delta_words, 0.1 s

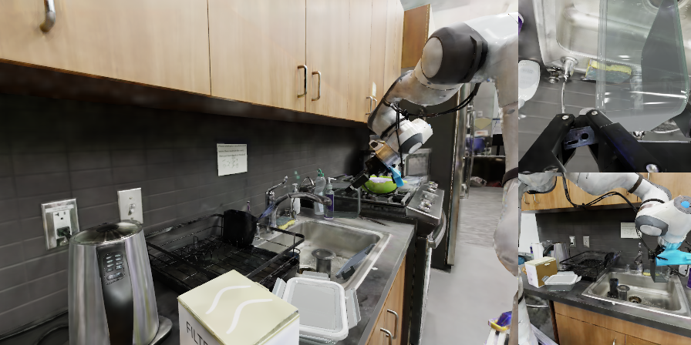R 354 197 988, -63 69 34, -42 6 -90, 64. Camera 401, 0 12 99, 100 2 0

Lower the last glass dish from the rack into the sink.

R left 29 down 86 away 16 tipaway 1 ccw 5 tipright 3 close 40
